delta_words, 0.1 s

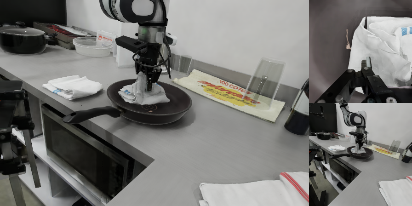R 3 267 684, 1 100 1, -61 -1 80, 42. Camera 343, 6 43 90, 99 -14 0

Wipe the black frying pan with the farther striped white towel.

R left 2 down 8 away 13 tipnear 1 cw 1 tipleft 1 close 40
